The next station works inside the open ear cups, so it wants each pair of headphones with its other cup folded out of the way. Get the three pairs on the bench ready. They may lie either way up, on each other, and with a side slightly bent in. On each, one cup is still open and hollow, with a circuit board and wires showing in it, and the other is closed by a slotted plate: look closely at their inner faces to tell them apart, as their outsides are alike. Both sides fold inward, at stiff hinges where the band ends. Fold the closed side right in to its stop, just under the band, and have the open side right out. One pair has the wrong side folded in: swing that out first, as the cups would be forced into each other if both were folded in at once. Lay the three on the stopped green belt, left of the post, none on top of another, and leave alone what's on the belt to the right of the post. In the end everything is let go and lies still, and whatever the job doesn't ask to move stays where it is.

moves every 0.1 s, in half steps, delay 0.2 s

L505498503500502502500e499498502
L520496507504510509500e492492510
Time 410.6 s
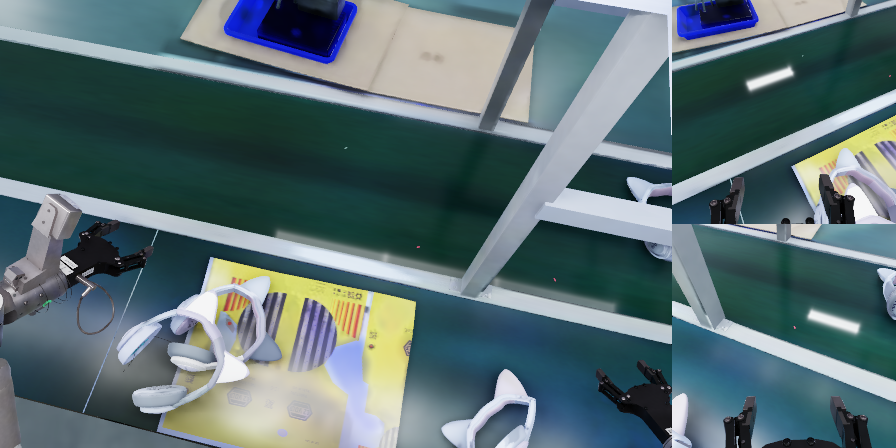C565 R619737293484556581598503517070e583712174 L412705345548558566580503440070e382706231

L545492515510522516500e485484522
L568490518517536525500e477476533
L585492518519544532500e472466544
L601496509520552536500e468458552
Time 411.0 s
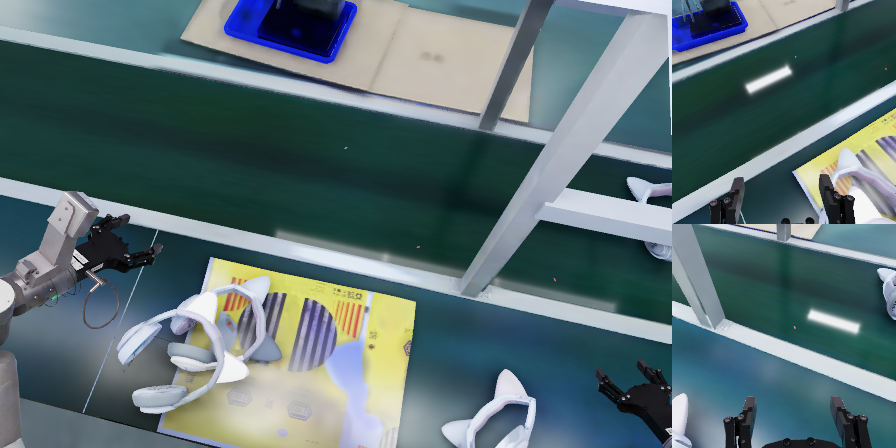C565 R619737293484556581598503517070e583712174 L418704347550558564572512432070e380704234

L614504500523562542500e467448558
L614518485522568546500e468438560
L608532468521572548500e470430559
L593546453519574551500e474422558
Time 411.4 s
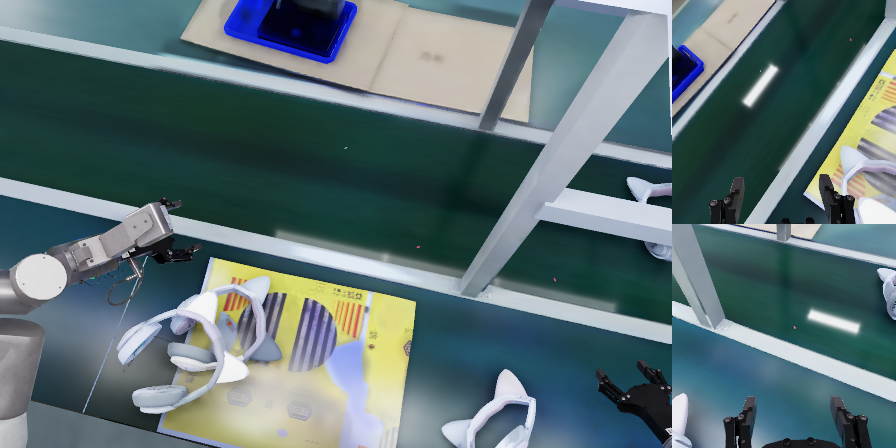C565 R619737293484556581598503517070e583712174 L438704349556564553534540415070e374695244

L575560439515576552500e479416555
L550572427511576553500e484410551
L521578422507574552500e491408544
L494580419501570551500e495410538
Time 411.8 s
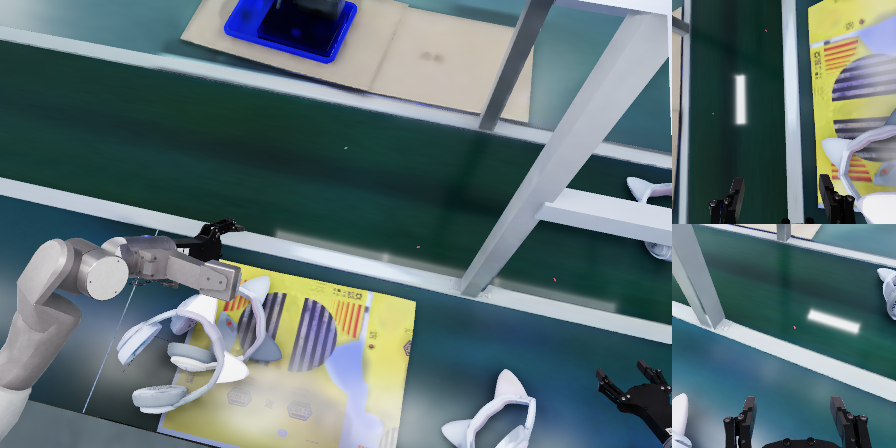C565 R619737293484556581598503517070e583712174 L455714339554578532471553420070e369680255

L468574422498564548500e501412529
L451564428496558542500e503414520
L441560430491550539500e506422517
L431544441490542535500e509436510
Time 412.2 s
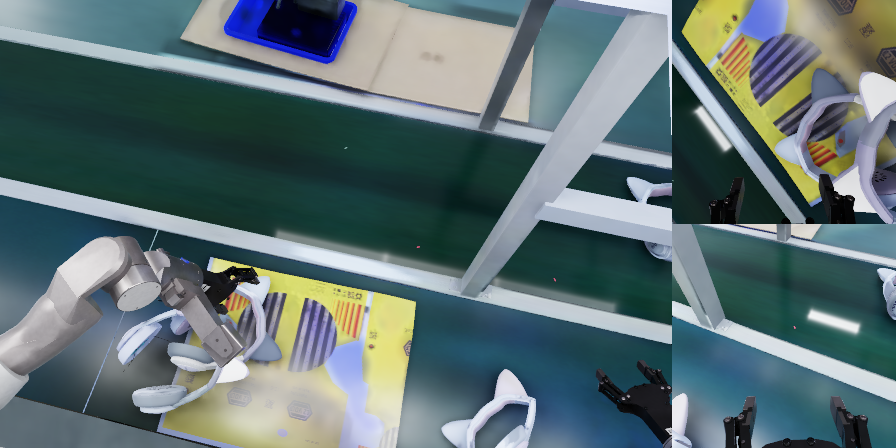C565 R619737293484556581598503517070e583712174 L453728323535593511422535448070e368663261

L438530452491532529500e508448506
L450522465493522522500e507460502
L468512479495514514500e504476501
L487504491497506505500e502490500
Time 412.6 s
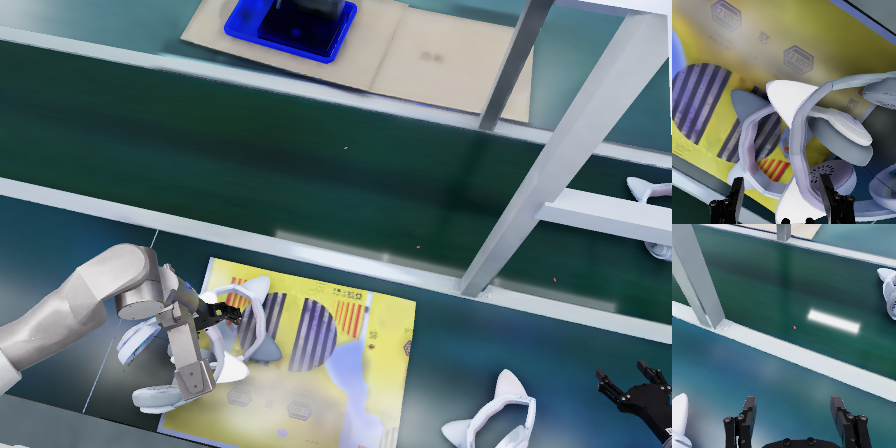C565 R619737293484556581598503517070e583712174 L441737312515599499405513471070e370651264

L495502497
hold
hold
hold
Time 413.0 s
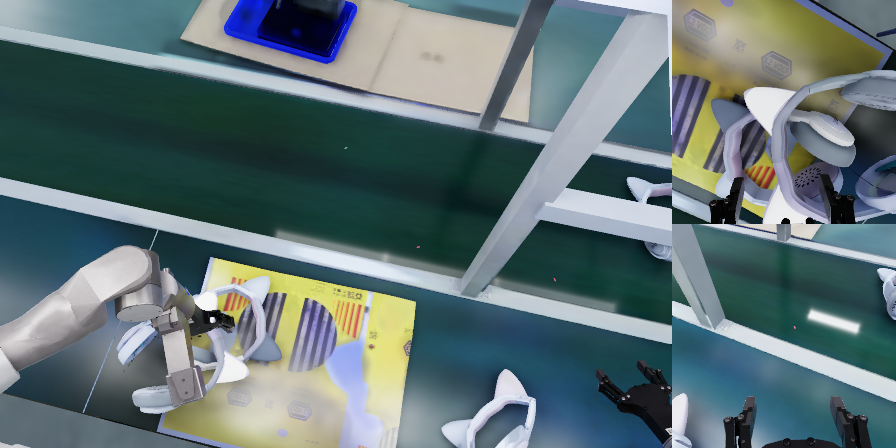C565 R619737293484556581598503517070e583712174 L439738310511599496404509475070e370648264

hold
R500500500500500500460 L505510497500498498465
R500500500500500500460 L509522496497496497465
R500500500500500500460 L512528491495496495476e513474517
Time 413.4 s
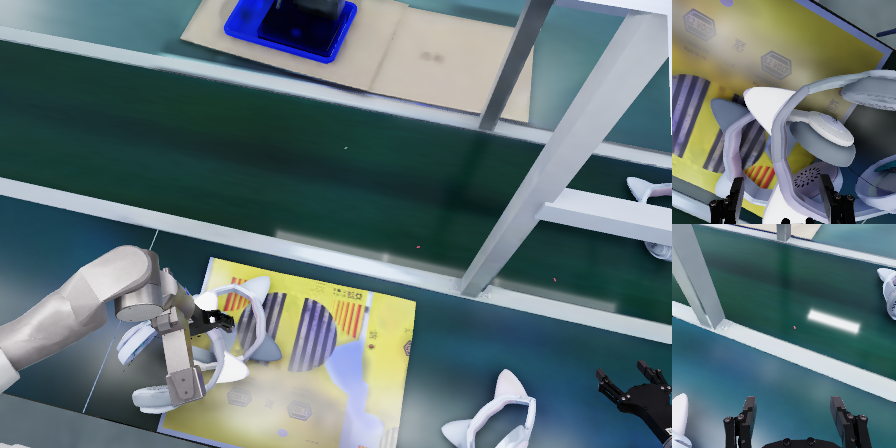C565 R619737293484556581598503517064e583712174 L439738310511599497404510474065e370648264

R500500500500500500462 L510528491495494495493e514468521
R500500500500500500474 L500528492
R500500500500500500491 L502532491
L503530495
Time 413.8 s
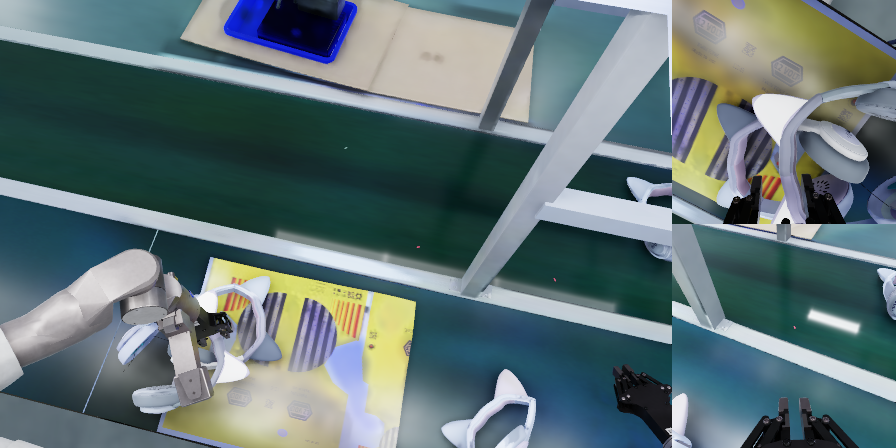C565 R619737293484556581598503517005e583712174 L441743309514599495405512471036e372645267

L503530495
L503530497
L503532495
L501524496
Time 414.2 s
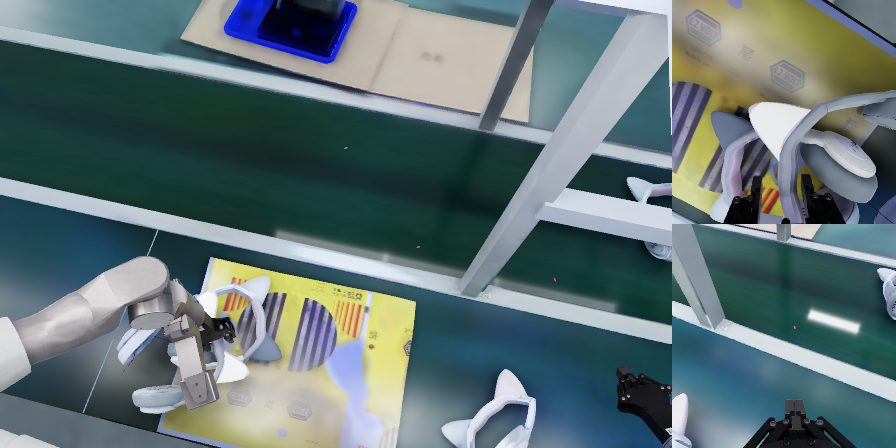C565 R619737293484556581598503517000e583712174 L442749309515599495405512471036e373646270

L499512496498502500464e499514504
L498504500498502500464e496514499
L502502500500500500476
L502500500500498500486
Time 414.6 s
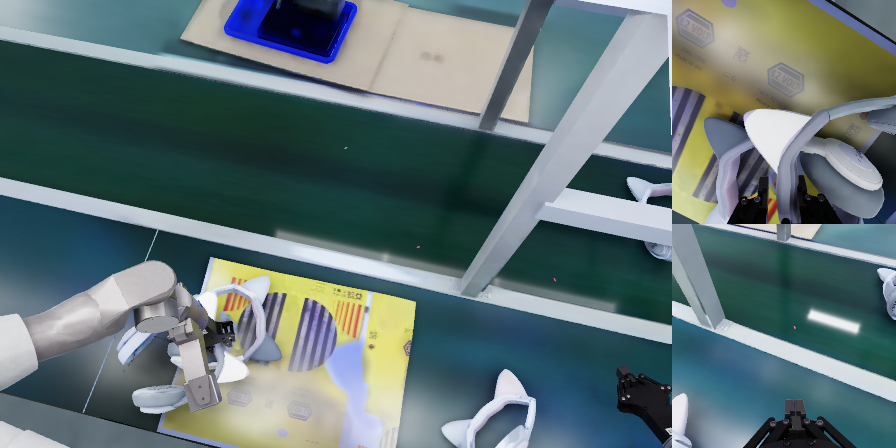C565 R619737293484556581598503517000e583712174 L442752308514599494405512471019e374646272

L502500500500500500486
L500500500500500500486
R500474500 L500474500
R500450500 L500450500
